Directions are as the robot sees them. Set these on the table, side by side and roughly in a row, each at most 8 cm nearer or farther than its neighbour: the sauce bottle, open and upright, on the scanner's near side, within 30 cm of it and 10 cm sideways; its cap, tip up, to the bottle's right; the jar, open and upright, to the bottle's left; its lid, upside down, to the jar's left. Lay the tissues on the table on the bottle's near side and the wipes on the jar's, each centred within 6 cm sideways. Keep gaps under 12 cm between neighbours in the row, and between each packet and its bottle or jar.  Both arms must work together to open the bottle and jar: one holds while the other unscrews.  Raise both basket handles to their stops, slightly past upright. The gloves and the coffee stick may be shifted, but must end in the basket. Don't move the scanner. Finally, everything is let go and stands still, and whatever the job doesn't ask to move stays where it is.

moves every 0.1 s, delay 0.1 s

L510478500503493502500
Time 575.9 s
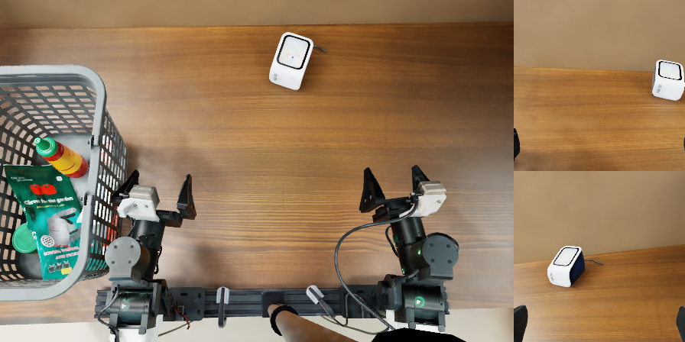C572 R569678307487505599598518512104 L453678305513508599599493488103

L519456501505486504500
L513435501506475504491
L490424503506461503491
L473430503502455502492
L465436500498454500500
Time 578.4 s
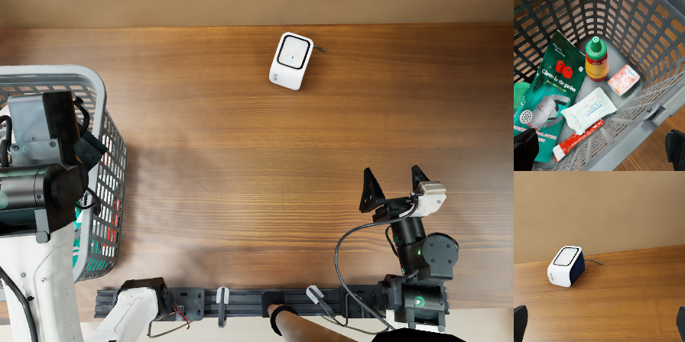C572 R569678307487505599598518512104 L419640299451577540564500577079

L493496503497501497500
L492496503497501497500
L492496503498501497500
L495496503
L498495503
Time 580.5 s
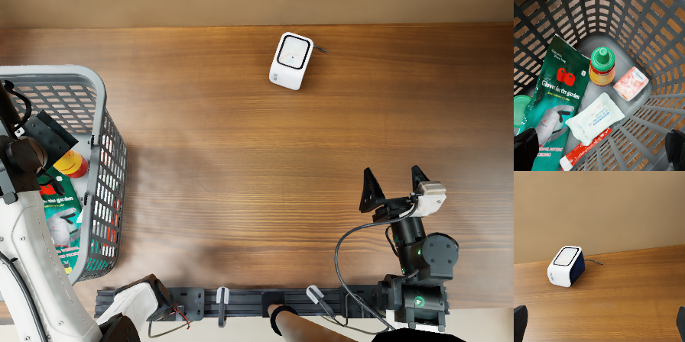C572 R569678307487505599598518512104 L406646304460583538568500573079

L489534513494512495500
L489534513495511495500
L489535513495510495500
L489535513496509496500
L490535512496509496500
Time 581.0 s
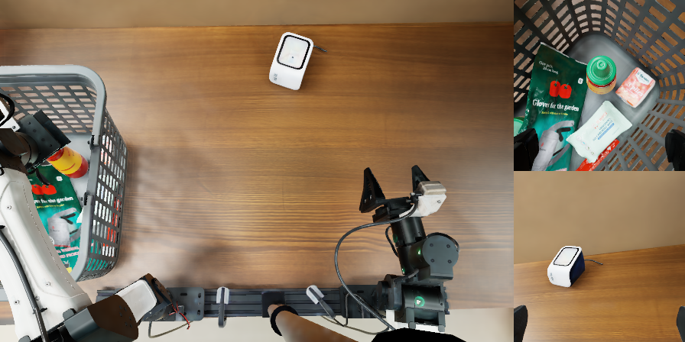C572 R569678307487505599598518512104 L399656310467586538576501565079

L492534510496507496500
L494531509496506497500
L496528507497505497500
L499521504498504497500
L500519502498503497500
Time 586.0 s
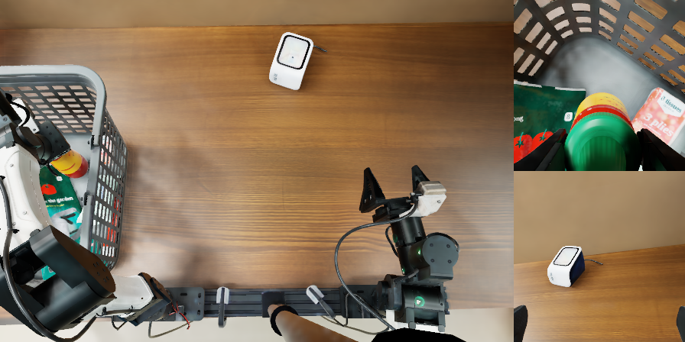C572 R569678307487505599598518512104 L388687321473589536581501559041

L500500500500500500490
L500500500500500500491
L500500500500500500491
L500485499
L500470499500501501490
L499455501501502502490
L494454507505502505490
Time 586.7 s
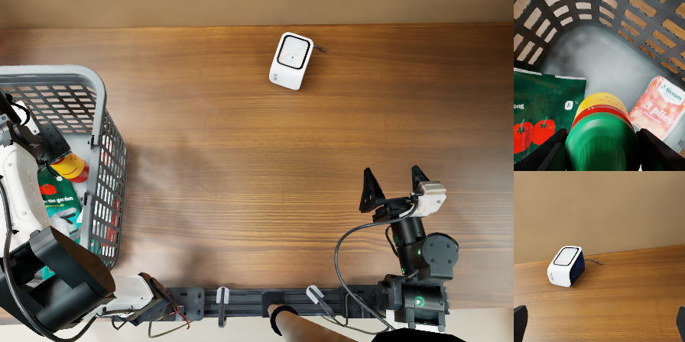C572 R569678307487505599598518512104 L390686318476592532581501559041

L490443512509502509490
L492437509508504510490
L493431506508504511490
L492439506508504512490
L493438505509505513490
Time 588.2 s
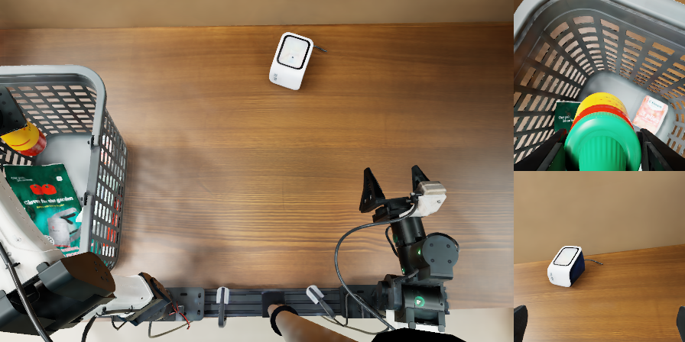C572 R569678307487505599598518512104 L387646320464583543587513547041

L500430490510507520490
L506431489509507519490
L512430487509508518490
L515422488511509520490
L511433490511507518490
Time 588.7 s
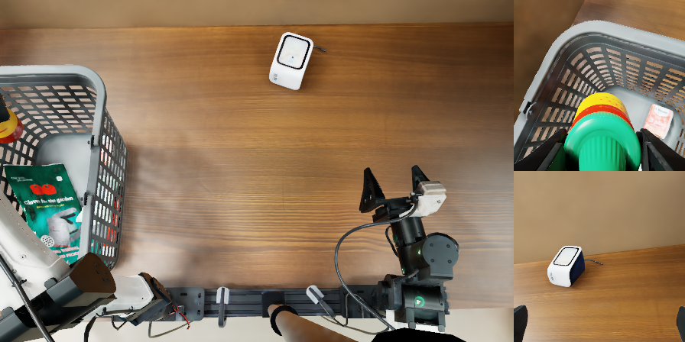C572 R569678307487505599598518512104 L389631320458576550589523540041

L519440490510507515490
L528444489509508513490
L526446489510507512490
L526449491511506511490
L529454489510505508490
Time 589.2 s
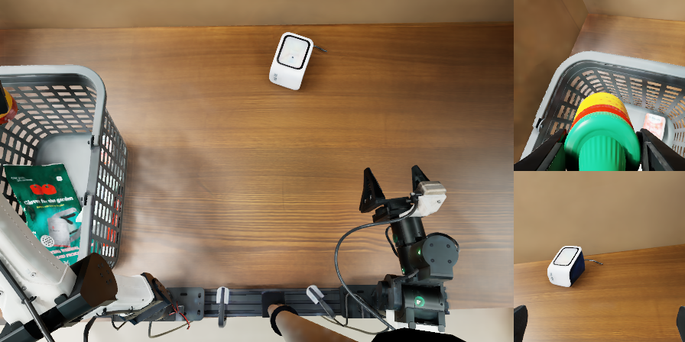C572 R569678307487505599598518512104 L396619320458569559591528532041

L535457489510506507490
L536458490512505505490
L535463489511503503490
L536464486512502502490
L535464487513501501490
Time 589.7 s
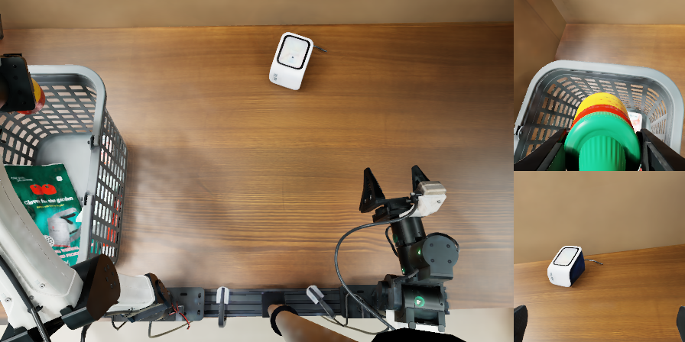C572 R569678307487505599598518512104 L411615322466570563594527521041

L534468486512501500490
L533470485512500499490
L532470485513499498490
R502500502495504504500 L531472484513499497490
R504499505489508508500 L530476484511498496490
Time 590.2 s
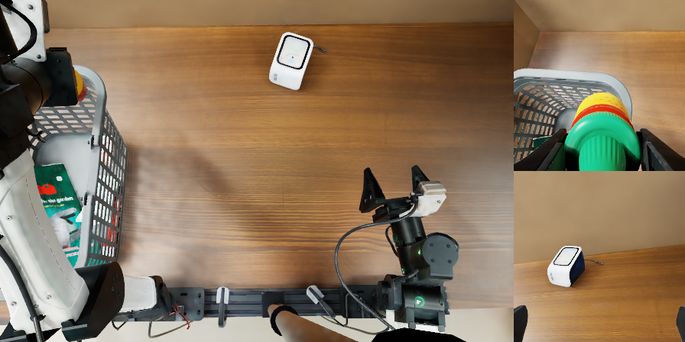C572 R569678308487506599598518512104 L427614325475569568597520514041

R506496507485512511495 L528481485510498496490
R511486508487516511495 L528484487509498495490
R514484508488519512495 L526486488509499495490
R516485508488520512500 L525484489510499495490
R515485509488520513500 L525484489510499495490
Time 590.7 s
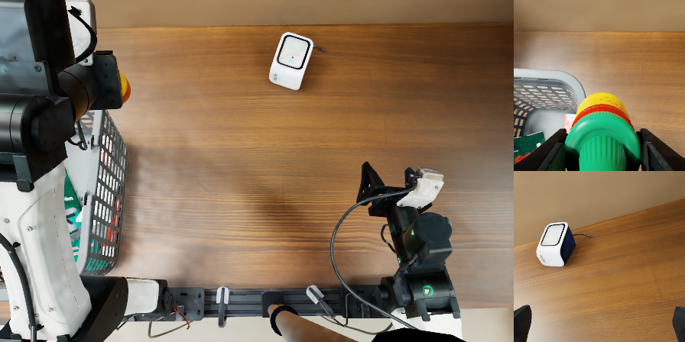C572 R568681309495530595596529495098 L443616325485570569599512509041

R514484509489519513500 L525484490510499494490
R512484509489519513494 L524486491510499494490
R511484509489518514494 L522487491509500494490
R509483510489518514495 L522488491509500495490
R508483511490517514500 L521488491509501495490
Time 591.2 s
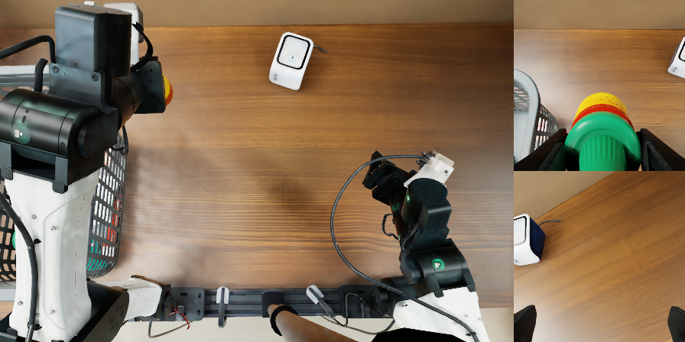C572 R571680311508554584587537468091 L458620326495571570600504503041

R508484511490518513500 L521488492509502495490
R508485511490517513500 L520489492508502495490
R509485512490518513494 L521490492508503495490
R509485512490518513494 L521491493508504495490
R506485512490517513494 L520492493508505495490
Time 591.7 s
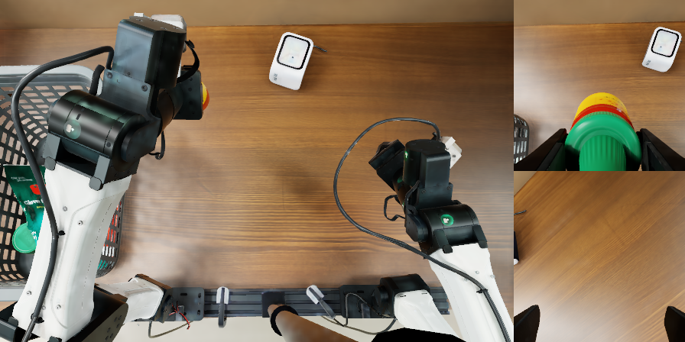C572 R573680314515574566573537442085 L472627327504572569600499495041

R505486513490516514500 L519492493507506495490
R504487513490515514500 L520494492506508496490
R503488513490515514500 L522495492506509496490
R502489513489515514495 L522496492506510496490
R502490514489515514495 L521497493506511497490
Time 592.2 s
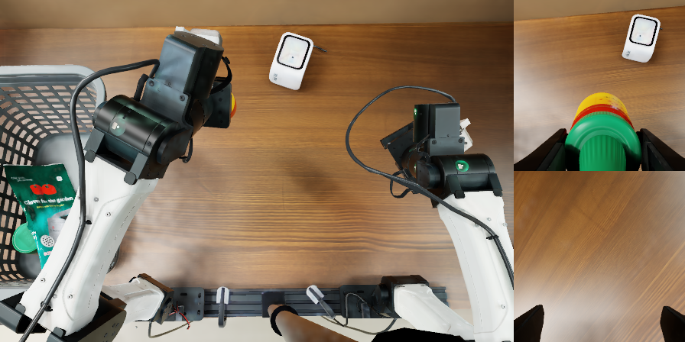C572 R576677316514589544554530422080 L483636328512574567599497485041

R502490514489515514495 L519498493506513498490
R502491513489515513500 L518498493506514499490
R502491513488515513500 L517499493505516500490
R502492514488515513500 L517500493505517501490
R501494513494511510500 L517501494505518502490
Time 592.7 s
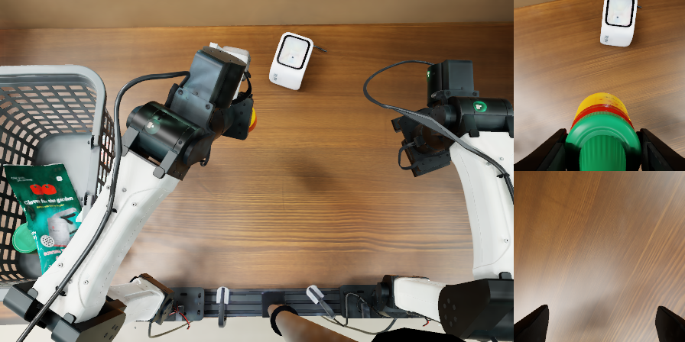C572 R577676319506598520535516408074 L491647328521577561596497471041

R500495510499507506500 L518505495504519503490
R499495505501504503500 L518507496504520503490
R500494505502502501500 L519510498503520504490
R501496504 L520514500502520505490
R501496504 L521516500502520505490
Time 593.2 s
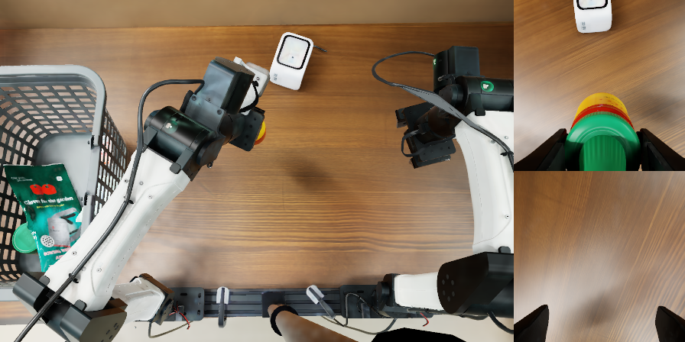C572 R577675321501599515527514405074 L497657327528580553588500452041

R501497503 L521515500502520504490
R501498503 L521514500502520503490
L522513501502519503490
L524513501501519503490
L525514501501519502490
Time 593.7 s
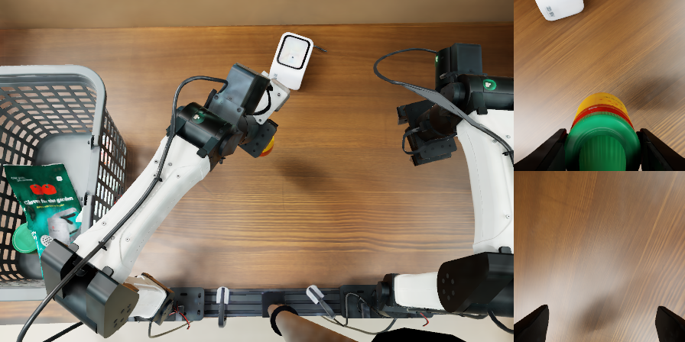C572 R577674322501599516526516405074 L504671328532585542576503435041

L526513501501519502490
L528510502501517501490
L530508502501516500490
L534503505501514498490
L535496509502512496490
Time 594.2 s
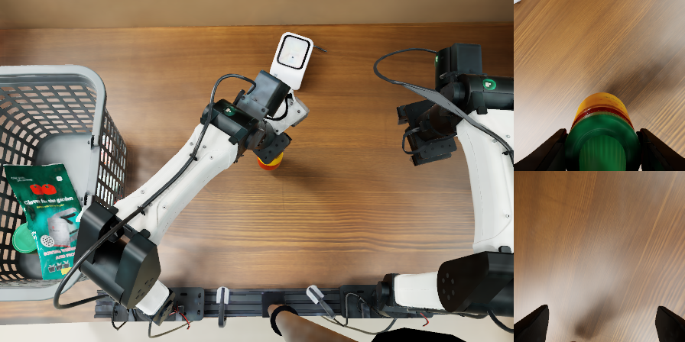C572 R577674322501599516526516405074 L511686326531591527563502422041

L529484510505509494490
L525482510506507493490
L522483510506506493490
L522486510505506494490
L521487508504506495490
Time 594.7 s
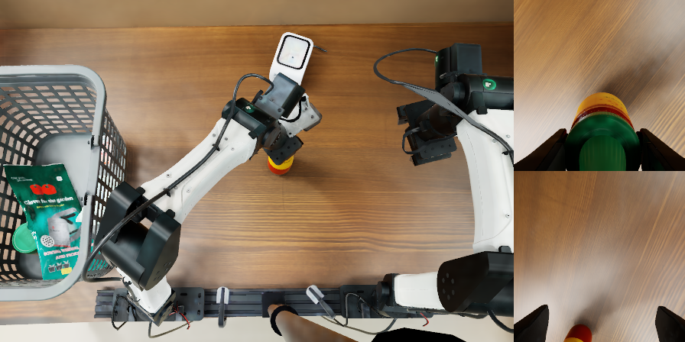C572 R577674322501599516526516405074 L518692327533592523557500418041

L518485507504505495490
L515488505504505495490
L513491505504504495490
L513494504503504496490
L511496501502504497490
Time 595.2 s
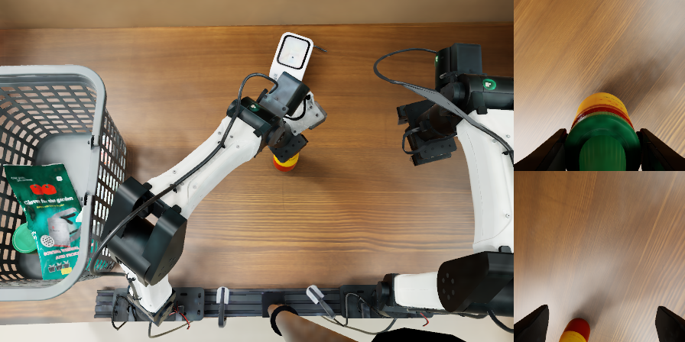C572 R577674322501599516526516405074 L521693329535591524556500417041

L509499500502504497490
L509500500501504497490
L507500498501504498490
L506500497500504499490
L506500497500504499490
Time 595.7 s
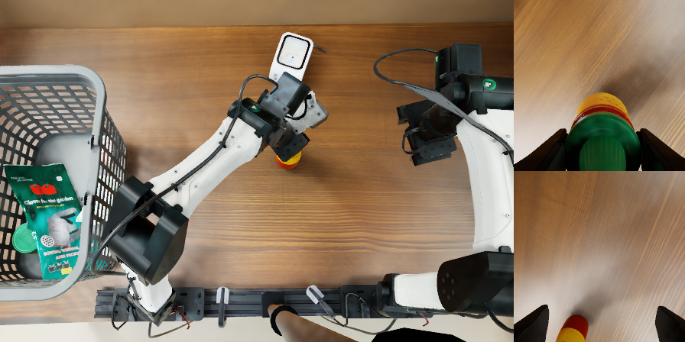C572 R577674322501599516526516405074 L522693330537590525556500417041

L506500497500504499490
L506500497500504499490
L505500497500503499490
L505500497
L504500498
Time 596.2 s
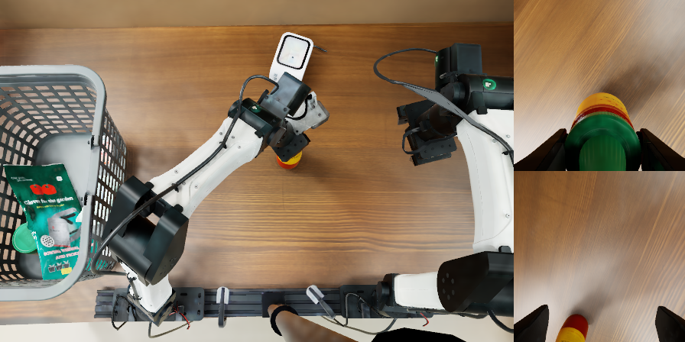C572 R577674322501599516526516405074 L522693330537590525554501416041

L503500498
L502500499
hold
hold
L501500499499500499540
L501500499499500499540
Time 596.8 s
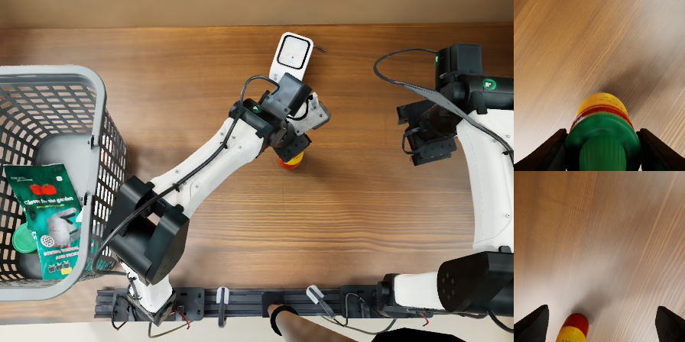C572 R577674322501599516526516405074 L523693330538589524553500415049

L499499501500500500531
L495498504501498501509
L495498505502498501500
L495498505502498501500
L495498504
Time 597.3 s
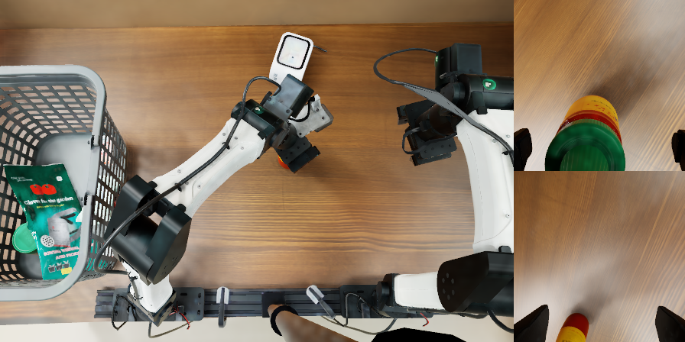C572 R577674322501599516526516405074 L525693328540589522552498414087

L496498503
R489499501499500501500 L496499502504502494500
R478498503 L495500501505506486500
R469498504498501502500 L491501496505509482500
R464498504 L493496493505512478500
R465498504498502502500 L498494490506515476500
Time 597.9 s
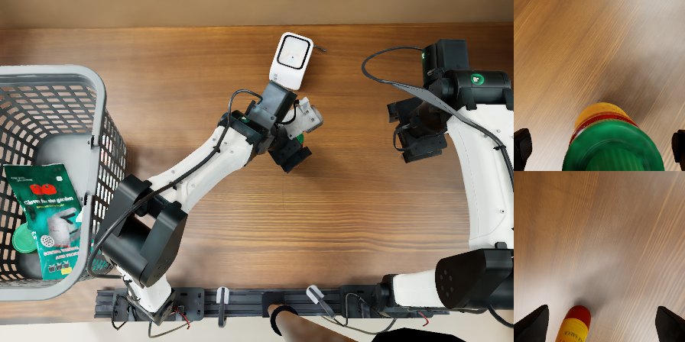C572 R571673323500599515527515405074 L523698331551582527550498413087

R466498503498502502500 L501498488505517475500
R466498503499503502500 L501503486504518476500
R466498503499503502500 L502505485504518476500
R465498503498503502500 L502511485504518476500
R465498503498502502500 L502520484502519477500
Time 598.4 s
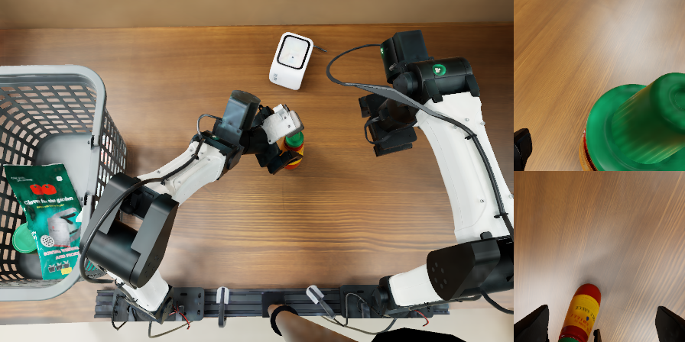C572 R558672325498599514527514405074 L522699332575561527537496407087

R465499503498502502500 L501531482500519478500
R465498502498502502500 L501532482500519478500
R465499502498502502500 L501531481500520478500
R464500502498502502500 L501531481499520479500
R464502502498502502500 L506531481497519480500
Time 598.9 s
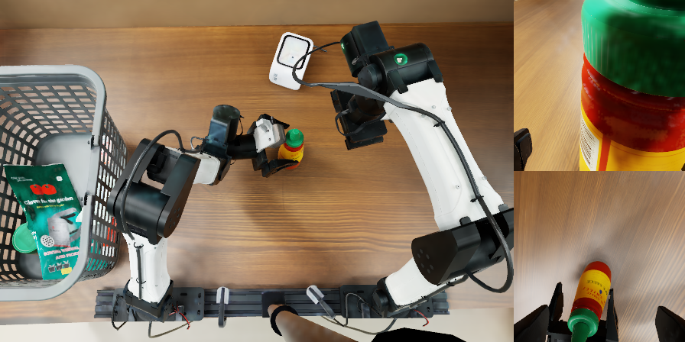C572 R544671327496599512527513405074 L523709333594528517517503401087

R463503502498502502500 L511530483496517482500
R466504501498502501500 L509518487493513488500
R470505500498502501500 L505508490491509494500
R476506499 L503497494494506497500
R485504499 L502495497497504498500
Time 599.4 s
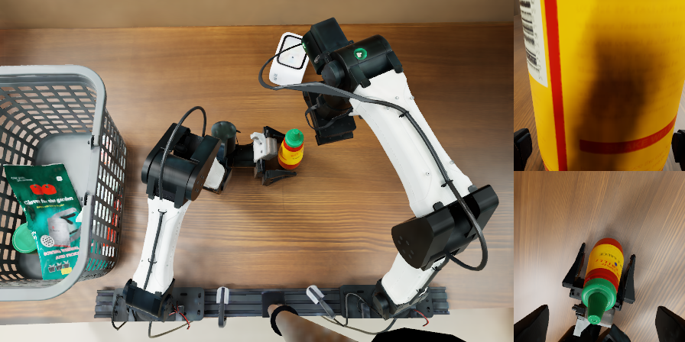C572 R531672329495599511526512404074 L524719329599511504504501400087

R487504498 L502498497498503499500
R487504499 L501498497499503499500
R486504498 L501498498
R486505498
R487504498
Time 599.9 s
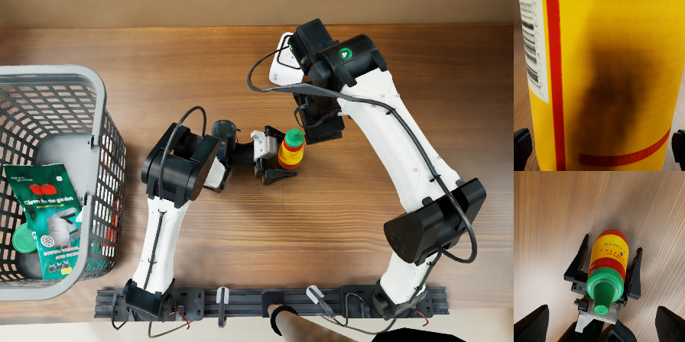C572 R526673330494599510525511404074 L525717329600510501501500400087

R488504498
R489504498
R491504498 L500501501500500500460
R494503498 L500501501500500500460
R496502497 L500501500500500500481
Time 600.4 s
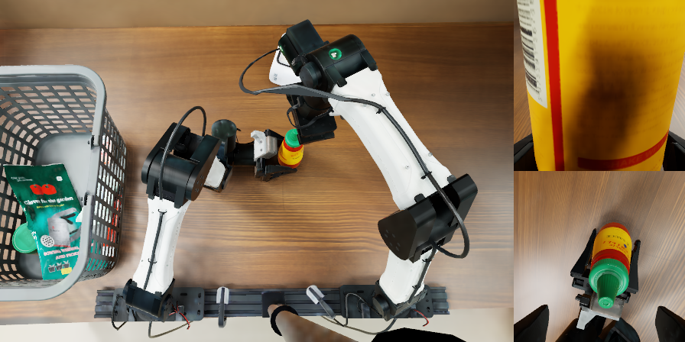C572 R523674330494599510525511404074 L525717328600509501501500400061

R496502497 L500501500500500500492
R496502497 L500501500500500500492
R496502497 L500501500500500500492
R497502498
R499502499
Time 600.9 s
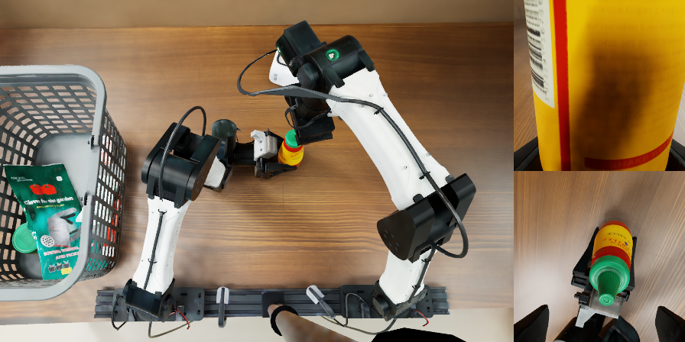C572 R522674329494599510525511404074 L525717329600509501501500400055

hold
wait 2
R498511499496500498500
R496521499492500495500
R496519499494500496500
R496519500496500497500
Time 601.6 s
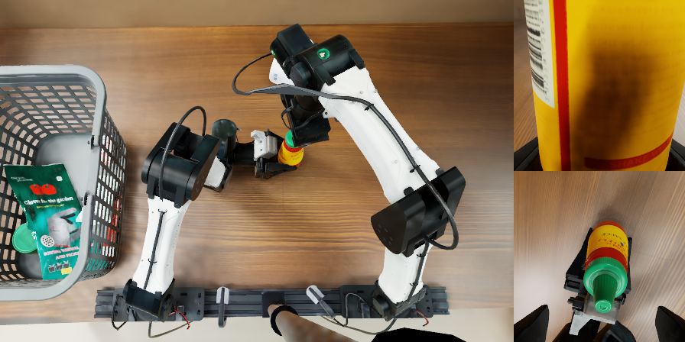C572 R521679329497600504525505403074 L525717329600509500500500400055

R498514500497500498500
R499518500496500498500
R500516500497500498500
R500514499
R500513499
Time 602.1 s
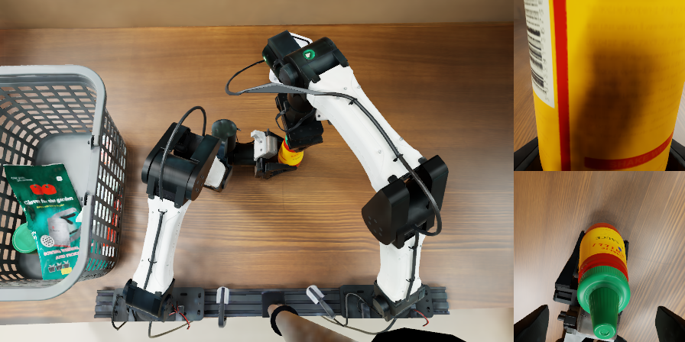C572 R520684329500600500526500403074 L525717329600509500500500400055

R501514498
R502512498
R502511497
R502510498
R502509498
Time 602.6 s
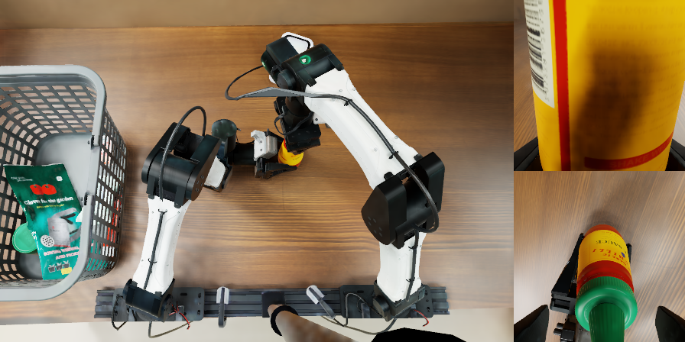C572 R520689329500600499526499403074 L525717329600509500500500400055

R502505498
R502502498
R502501498
R502500498
R502500498
